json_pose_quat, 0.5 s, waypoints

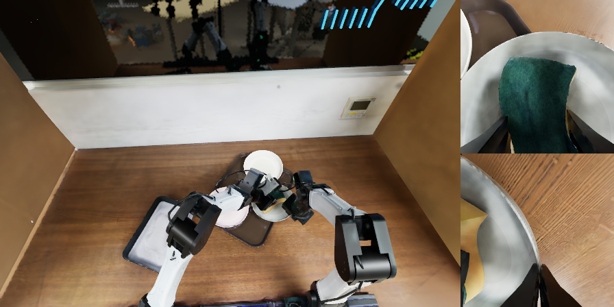R 310 -232 46, 17 8 -98, -76 -62 -18, 3. L 392 -170 38, 24 -69 -68, -90 -42 12, 46. Camera -69 26 889, 65 -3 -76, -6 -100 -1
{"right": {"position": [0.310, -0.232, 0.046], "rotation": [0.074, -0.899, 0.429, -0.057], "gripper": 0.003}, "left": {"position": [0.392, -0.170, 0.038], "rotation": [0.258, 0.786, -0.471, 0.305], "gripper": 0.046}}

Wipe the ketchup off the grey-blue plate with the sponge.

{"right": {"position": [0.309, -0.229, 0.046], "rotation": [0.079, -0.906, 0.412, -0.058], "gripper": 0.000}, "left": {"position": [0.356, -0.133, 0.008], "rotation": [0.250, 0.802, -0.467, 0.278], "gripper": 0.004}}
